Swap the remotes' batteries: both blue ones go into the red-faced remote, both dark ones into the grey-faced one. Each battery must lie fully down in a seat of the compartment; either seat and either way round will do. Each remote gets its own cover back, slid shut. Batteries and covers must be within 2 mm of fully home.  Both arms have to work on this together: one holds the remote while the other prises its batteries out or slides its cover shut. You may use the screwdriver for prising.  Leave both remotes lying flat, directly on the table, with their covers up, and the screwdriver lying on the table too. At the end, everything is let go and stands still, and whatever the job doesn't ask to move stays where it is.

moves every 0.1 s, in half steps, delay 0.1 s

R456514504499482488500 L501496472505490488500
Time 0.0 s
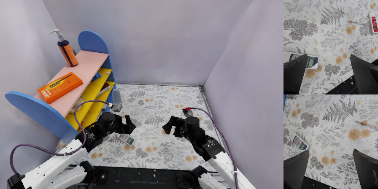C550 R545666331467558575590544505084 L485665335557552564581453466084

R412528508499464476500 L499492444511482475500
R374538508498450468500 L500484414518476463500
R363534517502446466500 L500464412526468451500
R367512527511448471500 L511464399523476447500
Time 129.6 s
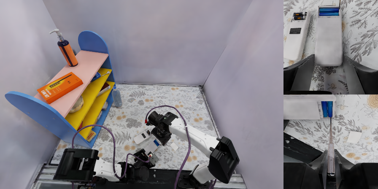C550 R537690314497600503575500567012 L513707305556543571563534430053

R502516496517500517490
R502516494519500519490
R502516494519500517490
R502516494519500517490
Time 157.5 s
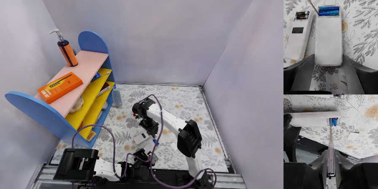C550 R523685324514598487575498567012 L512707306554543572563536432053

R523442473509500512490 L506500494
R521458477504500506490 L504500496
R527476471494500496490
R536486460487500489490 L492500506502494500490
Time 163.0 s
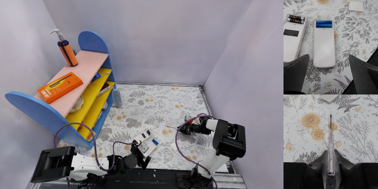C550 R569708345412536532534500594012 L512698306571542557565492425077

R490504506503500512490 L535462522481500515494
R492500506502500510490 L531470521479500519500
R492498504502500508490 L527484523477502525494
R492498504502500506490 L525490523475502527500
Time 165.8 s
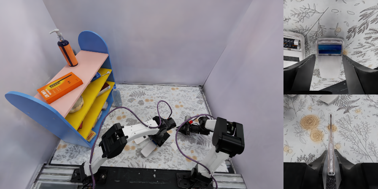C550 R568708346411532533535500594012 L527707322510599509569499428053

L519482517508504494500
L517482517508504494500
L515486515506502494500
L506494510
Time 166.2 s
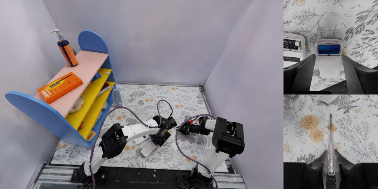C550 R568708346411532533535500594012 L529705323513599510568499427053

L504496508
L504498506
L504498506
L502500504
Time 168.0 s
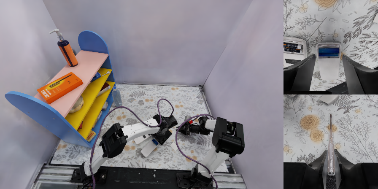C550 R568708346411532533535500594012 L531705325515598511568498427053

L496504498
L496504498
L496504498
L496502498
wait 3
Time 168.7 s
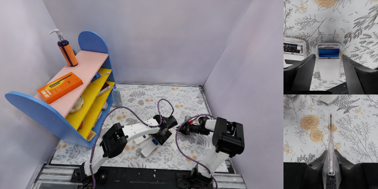C550 R568708346411532533535500594012 L531705325515598511568498427053

hold
hold
hold
hold
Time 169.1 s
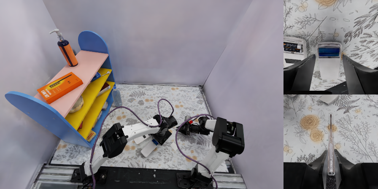C550 R568708346411532533535500594012 L530705325514598511568499427053

hold
L500504500500500502494
L498510500500500502494
L498516500498500504494
L498520498
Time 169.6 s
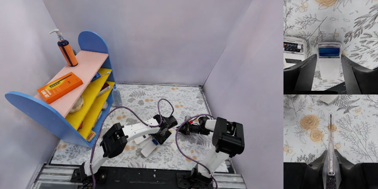C550 R568708346411532533535500594012 L530705325514598511568499427047

L496524498498500506500
L496522498
L498514498
L498508498
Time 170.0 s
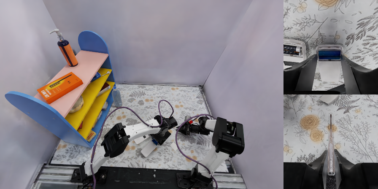C550 R568708346411532533535500594012 L530708325511599510568500427045

L500508498
L500508498
L500508498
L500508498
L500508498
L500506498
L500506498
L500506498
L500506498
L500506498
L498506498
L498504498
L498504496
L498504498
L498504498498500502494
L498504498498500502494
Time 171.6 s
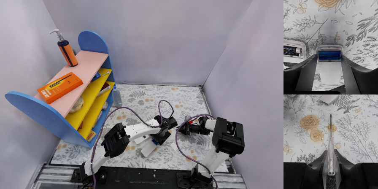C550 R568708346411532533535500594012 L530708325511599510568500427044

L498504498498500502488
L496504498498500502488
L496504498498500502494
L496504498498500502494
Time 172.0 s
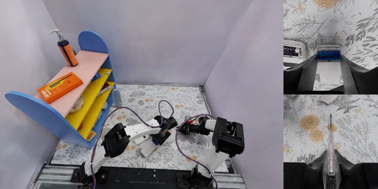C550 R568708346411532533535500594012 L530708325512599510568500427042

R500500500500500500533 L498492500500500500494
R500500500500500500533 L500482500502500496504
R502482504506500498529 L500472500502500494500
R504464506514500495500 L502460502504500492500
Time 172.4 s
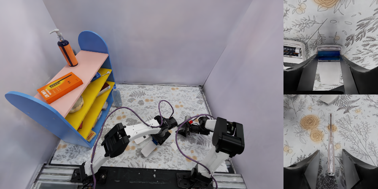C550 R568708346411532533535500594044 L530708325512599510568500427042

R504448510520500491500 L504450502506500490500
R505440512524500491500 L504440502505500488500
R502440510524500491500 L506430504507500484500
R504446508522500491500 L508420504509500482500
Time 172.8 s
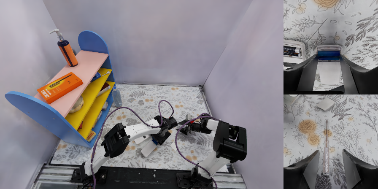C550 R569700349412532537534487593044 L530708325512599510568500427042

R505448514520502491500 L504414500509502480500
R509446520520504491500 L502410494511504475500
R499456520506518496500 L481420477509506478500
R493468520492532498500 L468430464509508480500
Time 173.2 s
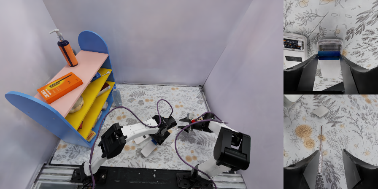C550 R569692350414531541535478591044 L527704323514598511568499427042

R479484513478542503500 L456438450509510480500
R473488515472548505500 L451444442509512480500
R473494519468554506500 L445446435507514480500
R477496521468558508500 L443448433507514480500
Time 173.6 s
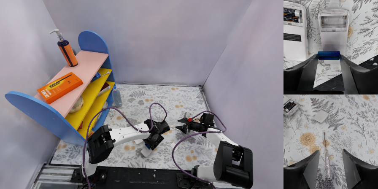C550 R564691347420535549548488587044 L515702315513599511566499425042

R479494525468560508500 L434452429507516480500
R481494523470562507500 L426456422507516482500
R483496523466568508500 L455460446505512482500
R483498521464574508500 L491462474505508482500
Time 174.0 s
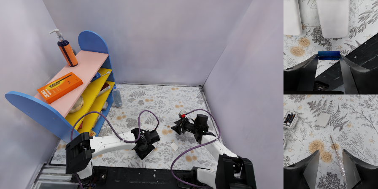C550 R557692346431543558565504575044 L501700302515598510561499420042

R479498519460580508500 L516468499505504484500
R477500517458584508500 L516478503503502488500
R475502513456586508500 L516478503503502488500
R477494515458588508500 L516478503503502488500
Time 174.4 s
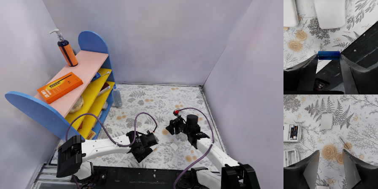C550 R549693344446555564583520552044 L499698300517598511559498419042

R477484521462588508500 L514478501503502488500
R475484521462588508500 L512480501502502490500
R473492515458588508500 L508484500502502492500
R473496511458588508500 L506492500
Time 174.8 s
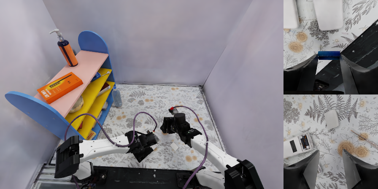C550 R541693343465569564593531518044 L501696300521597512559497419042

R470494507458586506500 L504498500
R470494505460586506500
R468494504460586504500
R468496500460584504500
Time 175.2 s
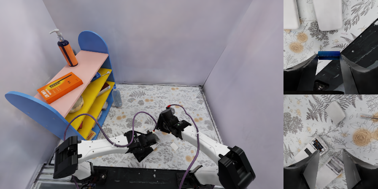C550 R532693343482582554592534479044 L501696300522597513558497419042

R468498498460582502505
R468498496458582502505
R466500496458580502500
R464502494458578502500
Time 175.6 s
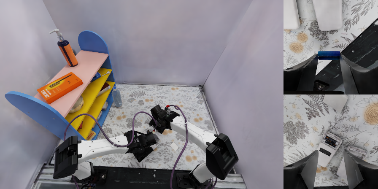C550 R523692342496593536574527438048 L501696300522597513558497419042

R470510495466562498500
R476518495472548495500
R488530497480530491500
R496536498485518489500
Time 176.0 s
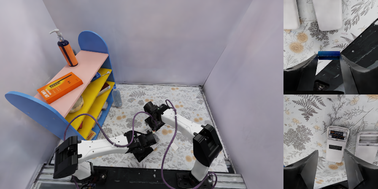C550 R519694342502598521557516420048 L501696300522597513558497419042

R502538500489510487500
R502538502493506486500
R502538504493504486500
R500538506495502486500
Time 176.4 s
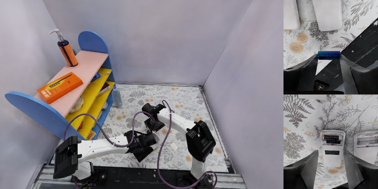C550 R519701340507599512553506416048 L501695300523597513558497419042

R500526510497502488500
R499514512502502492500
R499500512504500494500
R499496512506500496500
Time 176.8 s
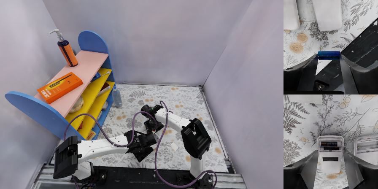C550 R519705340510599509553502415048 L501695300523597513558497419042

R499496512506500496500
R499498512506500496500
R500498510506500494500
R502500508504500494500
R506504506502502494500
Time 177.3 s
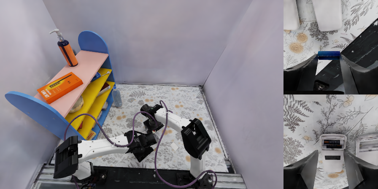C550 R518704341510599511554504416048 L501695300523597513558497419042

R508504504
R506502502
R504500502
hold
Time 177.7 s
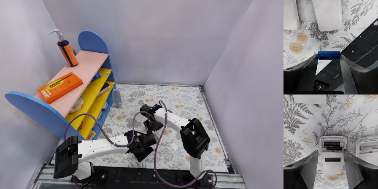C550 R519704341512599511553503415048 L501695300523597513558497419042

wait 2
R500504500
R502510498498500498500
R502514498
R502518498496500498500
R502518498496500496500
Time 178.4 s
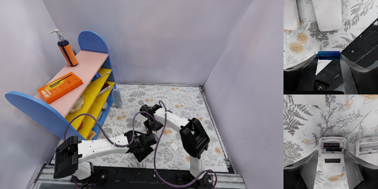C550 R519706341513599510553501415048 L501695300523597513558497419042

R502518498
R502512498
R502506498
hold
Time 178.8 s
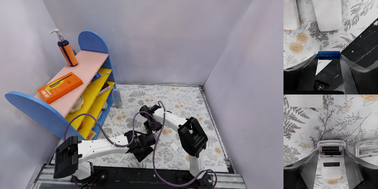C550 R519707341515599508553499415048 L501695300523597513558497419042

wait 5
R502504498
R502504498
R502504498
hold
hold
hold
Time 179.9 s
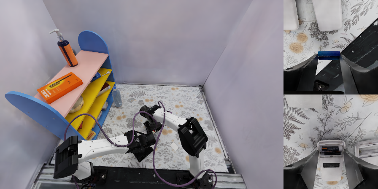C550 R519708341515599508553499415048 L501695300523597513558497419042

hold
R500502498498500500494 L471500489
R500500498498500500494 L443500479
R500502498498500500488 L443500481
R500492498500500502488 L457496484
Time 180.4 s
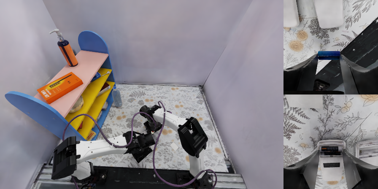C550 R519708341515599509553499415044 L498696299522597512558497419042

R500482500502500504494 L482496493
R498472500504500506494 L484508495
R496464502506500508494 L482508495
R492454504510498510504 L484508495
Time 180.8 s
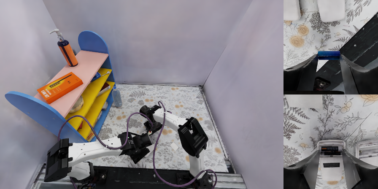C550 R519707341514599509553500415043 L496694299524596513558497419042

R490448508513500511500 L484506495
R490444508513500511500 L490502496
R492442508513500511500 L494498498
R492444508513498511500
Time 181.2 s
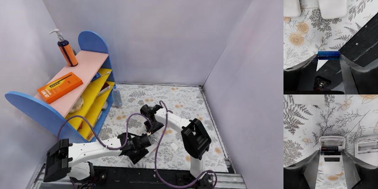C550 R519703341511599513553505415043 L494695298523597513558497419042

R492444508515496511500
R509456482512486509500
R526470457510478508500
R537480440508472506500
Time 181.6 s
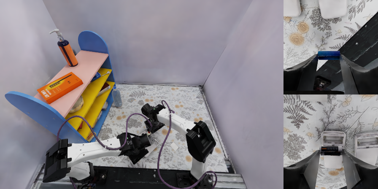C550 R522700338509598515554508417043 L494695298523597513558497419042

R527482447510470506500
R514484461510472508500
R503486476510476508500
R499492486506482504500
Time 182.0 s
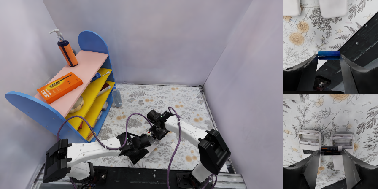C550 R528700328508598517562508422043 L494695298523597513558497419042

R498496490504486502500
R498498490502490502500
R498498490502492502500
R496498496502492502500
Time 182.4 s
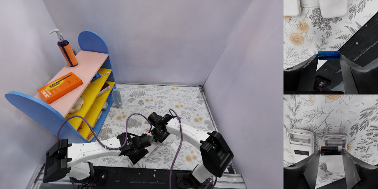C550 R530702326509598515564506424043 L494695298523597513558497419042

R492496502502492502500
R490500504500492502500
R490504504500492500500
R490504502498494500500
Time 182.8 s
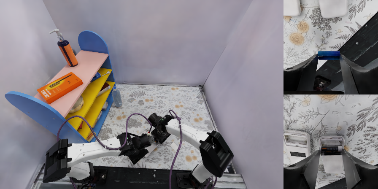C550 R530703325510598515565505424043 L494695298523597513558497419042

R490504504500494500500
R490500504500494502500
R490496504502494502500
R490496504502494502500
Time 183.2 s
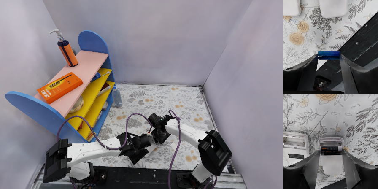C550 R530704325510599514565504424043 L494695298523597513558497419042

R490496504502494502500
R490496504502494502500
R492496504
R492496506
R494496506
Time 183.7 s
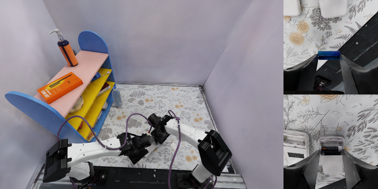C550 R530704325510598514567504426043 L494695298523597512558497419042

R494494504
R494494506
R494494504
R498496502
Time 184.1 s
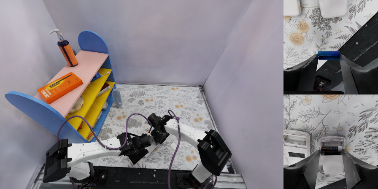C550 R529703325510598515567505426043 L494695298523597512558497419042

hold
hold
R498498498
hold
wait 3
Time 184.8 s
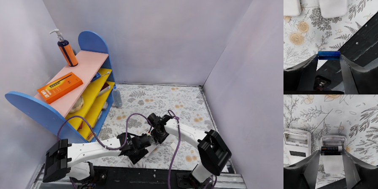C550 R529703325509598515567505426043 L494695298523597512558497419042

hold
R502504498498502498500
R502510496
R504514496496500496500
R504518494494500496500
R506520494494502494500
R506520494494502494500
R506518494494502494500
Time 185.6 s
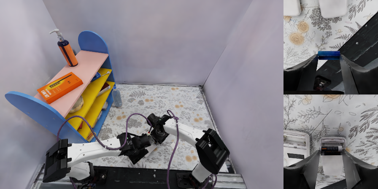C550 R529705325511599513568502426043 L494695298523597512558497419042

R506518494494502494500
R504514496496502496500
R504508496
R502504498
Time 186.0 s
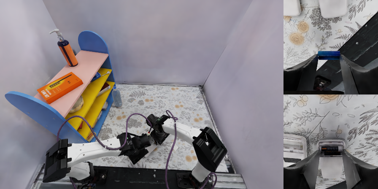C550 R529707325513599511568499426043 L494695298523597512558497419042

R502504498
R502504498
R502504498
R502504498
R502504498
R502502498
hold
R502502498
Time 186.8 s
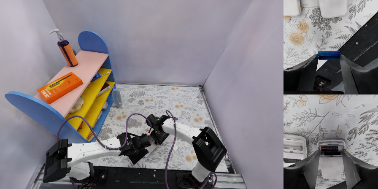C550 R529707325513599511567499426043 L494695298523597512558497419042

hold
R504502498
R504502498
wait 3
R502502498498498500514
R502502498498500500508
R502502498498498500506
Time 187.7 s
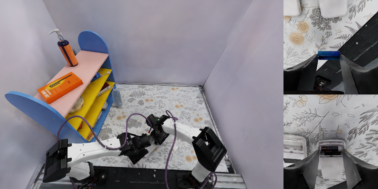C550 R529708324513599511567499426053 L494695298523597512558497419042

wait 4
R498492500502500502500
R496484502504498504500
R494476504506498506500
R494468506508500510500
R492470506501496518500
